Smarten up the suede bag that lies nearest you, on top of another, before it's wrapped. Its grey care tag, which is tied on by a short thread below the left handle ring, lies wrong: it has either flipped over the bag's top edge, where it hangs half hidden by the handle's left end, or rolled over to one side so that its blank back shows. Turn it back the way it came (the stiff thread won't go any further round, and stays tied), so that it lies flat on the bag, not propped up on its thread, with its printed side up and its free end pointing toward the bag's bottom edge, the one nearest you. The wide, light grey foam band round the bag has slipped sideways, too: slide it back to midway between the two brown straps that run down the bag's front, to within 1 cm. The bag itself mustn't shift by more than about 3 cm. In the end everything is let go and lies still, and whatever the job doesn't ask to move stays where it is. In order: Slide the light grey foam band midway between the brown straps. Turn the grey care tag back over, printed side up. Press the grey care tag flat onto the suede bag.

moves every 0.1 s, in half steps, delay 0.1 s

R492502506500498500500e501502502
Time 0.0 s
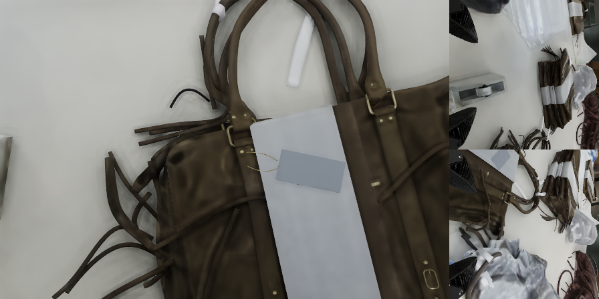C581 R587665254466560573591501541093e558644144 L366663240527558577594502466093e406644133

R474508525501490502500e509506512
R444516549505480505500e516510526
R414522568506472508500e524514538
R387528579506464508500e530514548
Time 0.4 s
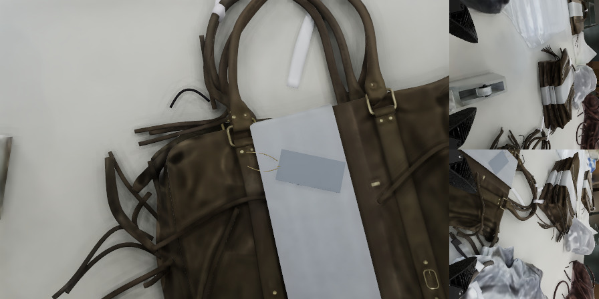C581 R580667261458558570587502550093e560645147 L366663240527558577594502466093e406644133

R363532579506458508500e536514558
R346538569504454507500e537512564
R335544554501450506500e538510568
R334550535500450502500e538506568
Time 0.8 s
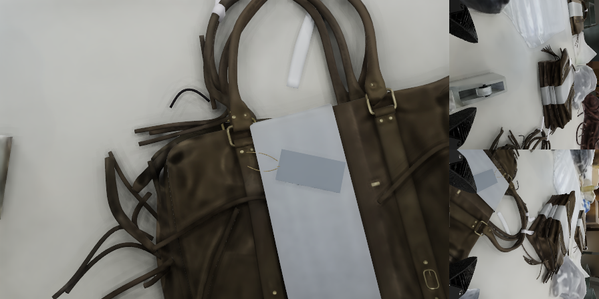C581 R553674275437553557568503573093e566648158 L366663240527558577594502466093e406644133

R340556516500450500500e534502565
R356562493496454499500e531498561
R378564478495458497500e529494554
R399560468495462495500e526494547
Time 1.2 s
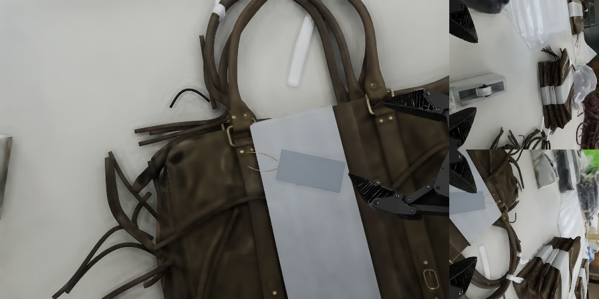C581 R520687276421554530538504593093e574648171 L366663240527558577594502466093e406644133

R424554466495470495500e522492538
R448542469495478495500e516494528
R470526481497486497500e509496516
R487510493e503498507
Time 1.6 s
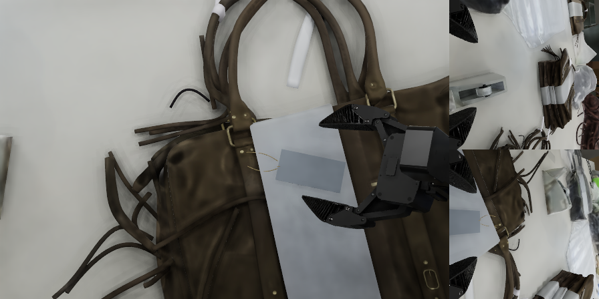C581 R509695271419557515522506597093e577647177 L366663240527558577594502466093e406644133

hold
hold
hold
hold
R496508499500500500474
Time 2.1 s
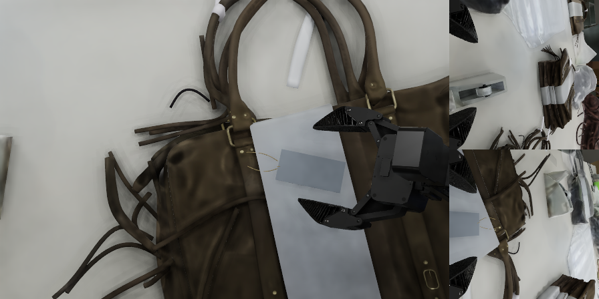C581 R509696271419557514521506597093e577647177 L366663240527558577594502466093e406644133

R492514498500500500474
R492518498498500500477
R492514498498500500489
R492512498
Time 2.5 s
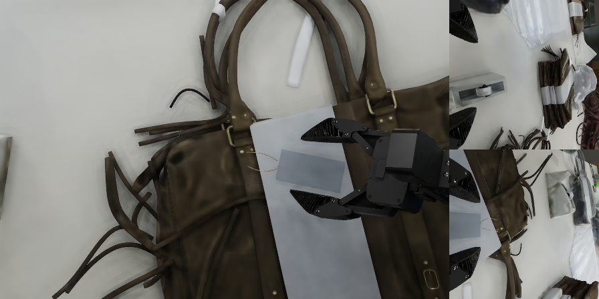C581 R508698270419558514521507597067e577647177 L366663240527558577594502466093e406644133

R492512498
R494512499
R496512499
R496510499500500502500
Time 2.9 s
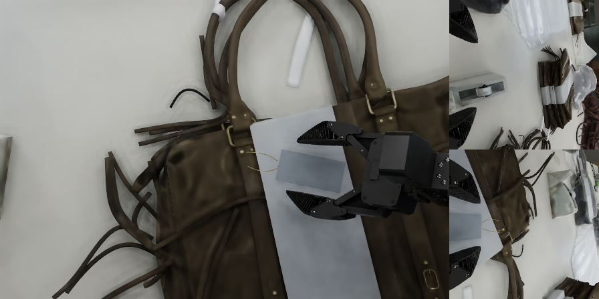C581 R506701270419558513521507597066e576648178 L366663240527558577594502466093e406644133

R496508499
R496508499
R496506499
R496506501
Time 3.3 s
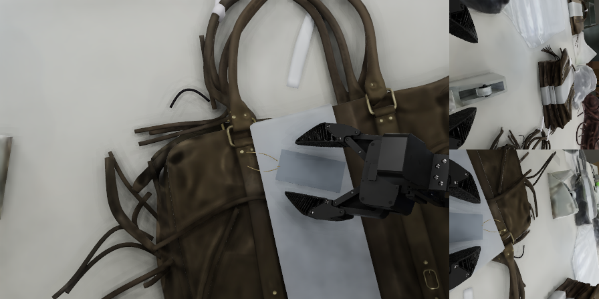C581 R506702269419557513521507597066e575648178 L366663240527558577594502466093e406644133

R496506501
R496506499
R498508500
R498508500
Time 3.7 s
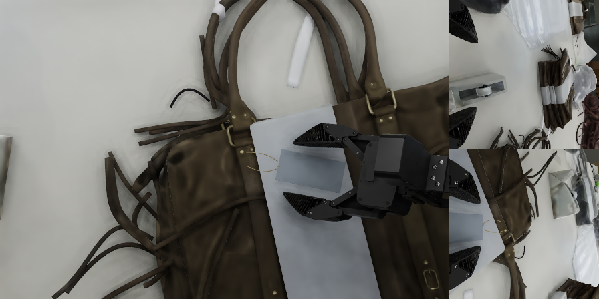C581 R506704269419557513521507597066e575648178 L366663240527558577594502466093e406644133

R498508500
R498508501
R498508501
R498504501
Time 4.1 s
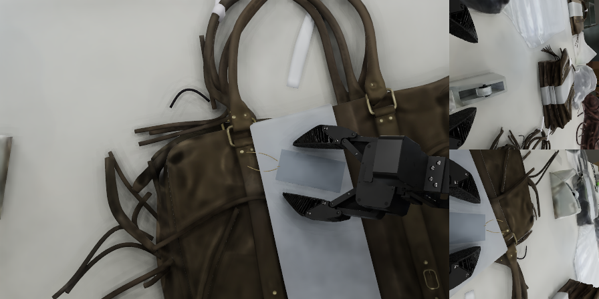C581 R505705269419557513521507597066e575648178 L366663240527558577594502466093e406644133

hold
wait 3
R500504500
R500506500
R502506500
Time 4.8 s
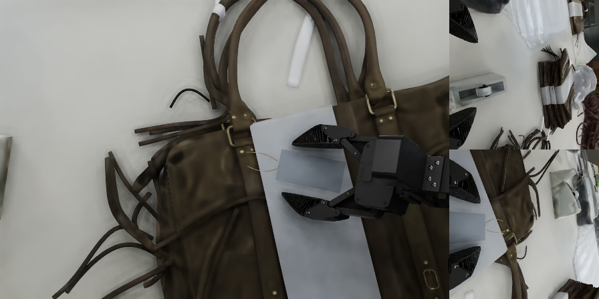C581 R505706269419557513521507598067e574649178 L366663240527558577594502466093e406644133

R502504499
R502504499
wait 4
R504502501
R508502502
R512502503
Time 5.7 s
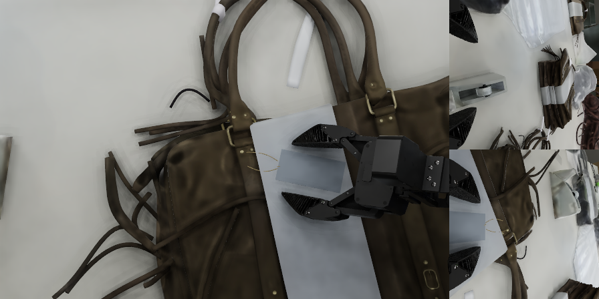C581 R505706270419557513521507598067e574649178 L366663240527558577594502466093e406644133

R516502502
R516502502
R514502501
R514502501
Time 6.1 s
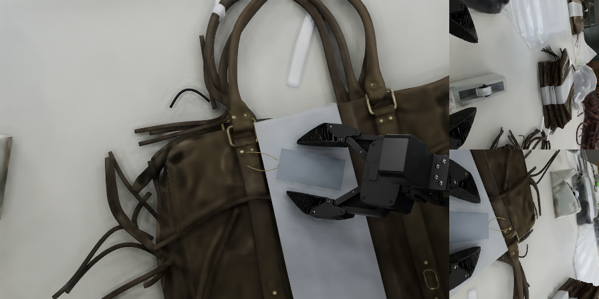C581 R507706270419556514521507597067e575648178 L366663240527558577594502466093e406644133

R514502501
R512502501
R510502500
R510502500
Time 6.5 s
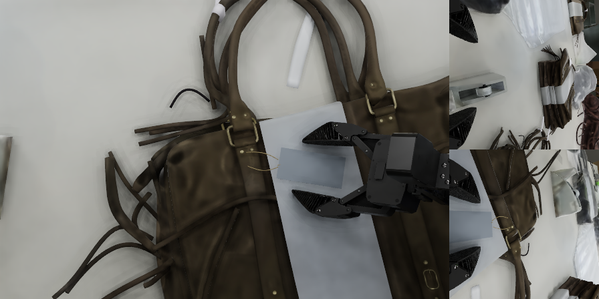C581 R509706270419556514521507597067e575648179 L366663240527558577594502466093e406644133

R512502501
R512502501
R510502500
R510502500
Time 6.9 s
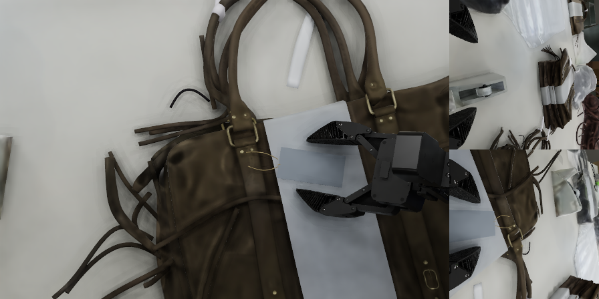C581 R510706271419556514521507597067e576648179 L366663240527558577594502466093e406644133

R510502500
R510502500
R510500500
R510500500
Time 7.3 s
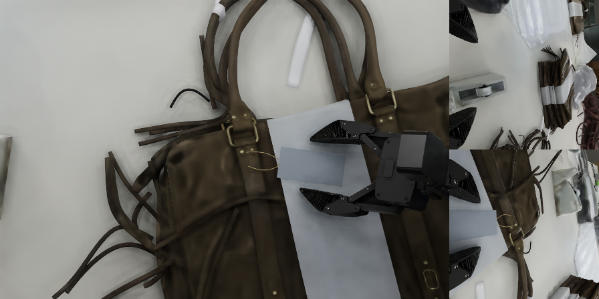C581 R512706271419557514521507597067e576648179 L366663240527558577594502466093e406644133

R506502499
hold
hold
hold
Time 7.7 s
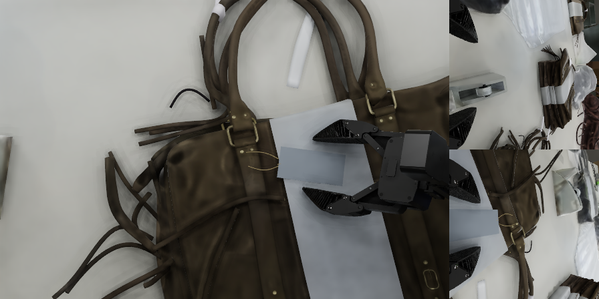C581 R512706271419557514521507597067e576647179 L366663240527558577594502466093e406644133

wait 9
R503500497498496500486
R503500497498492500486
R503500497500490500488
R502500499500490500494
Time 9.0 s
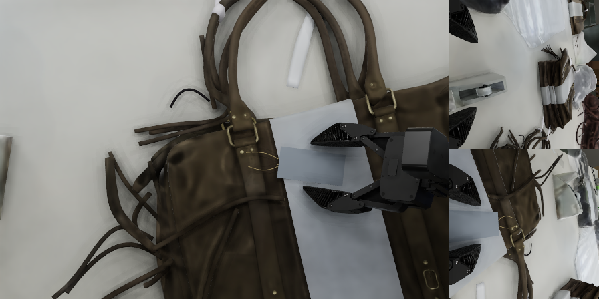C581 R512706270418556510517508598056e577647181 L366663240527558577594502466093e406644133

R504500499
hold
hold
hold
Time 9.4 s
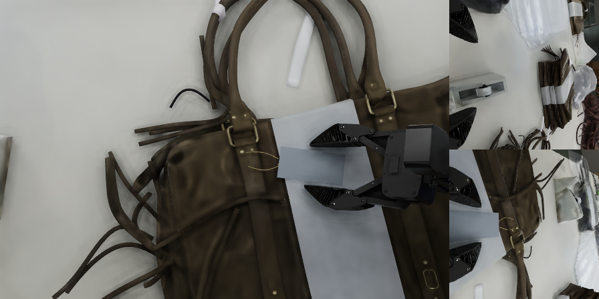C581 R513706270418556508515508599054e577647182 L366663240527558577594502466093e406644133

R502500500500500500495
R500500500500500500495
R500500500500500500495
R500502500500500500495
R500502500500500500495
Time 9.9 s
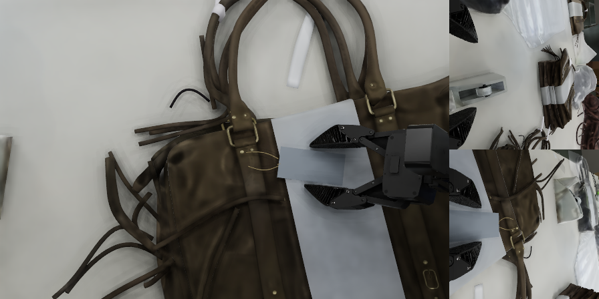C581 R513706270418556508515508599051e577647182 L366663240527558577594502466093e406644133

R500500500500500500495
R500500500500500500508
hold
hold
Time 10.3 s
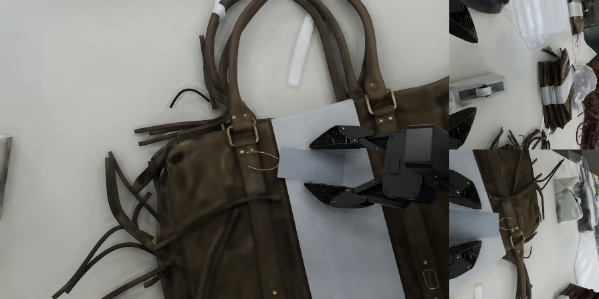C581 R513706270418556508515508599049e577647182 L366663240527558577594502466093e406644133

hold
R500500500500500500490
hold
R500502500500500500494
hold
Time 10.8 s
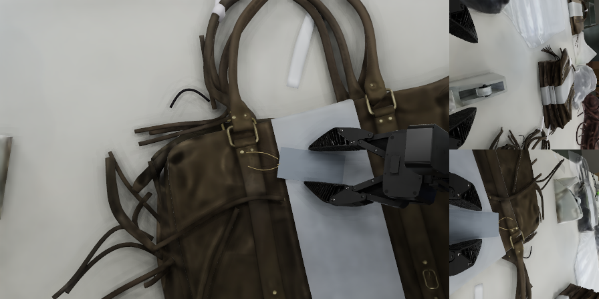C581 R513706270418556508514508599043e577647182 L366663240527558577594502466093e406644133

hold
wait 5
R500492500500502498500
R499484498503504497500
R495474497510504494500
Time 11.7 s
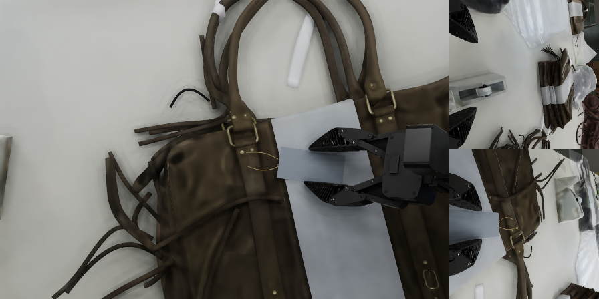C581 R513706270418557509516508598043e577647181 L366663240527558577594502466093e406644133

R492466498514502493500
R490466498514502491500
R490468498519498488500
R488470499524494485500
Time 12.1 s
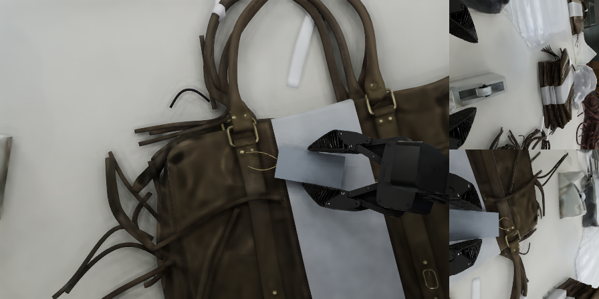C581 R512701270424563517518496598043e579645176 L366663240527558577594502466093e406644133

R488474499526490484500
R488478499526488484500
R488480497524486485500
R488480497524484487500
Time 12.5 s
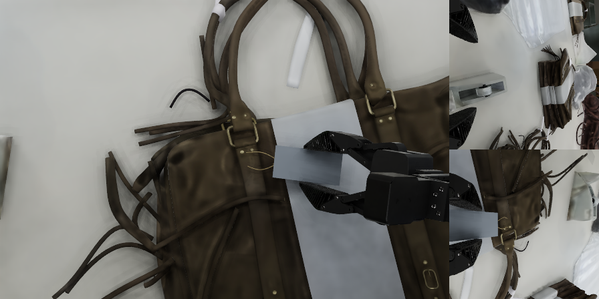C581 R511698270431568523509477597043e582643173 L366663240527558577594502466093e406644133

R490486498514490493500
R492492498504496499500
R494494499
R494494499
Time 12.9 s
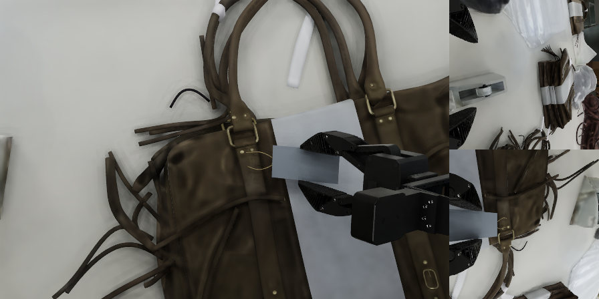C581 R510696270432569524505471596043e583642173 L366663240527558577594502466093e406644133

R494494499
R494494499
R494494499
R496496499
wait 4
R500498500505496495500
R498496500512492493500
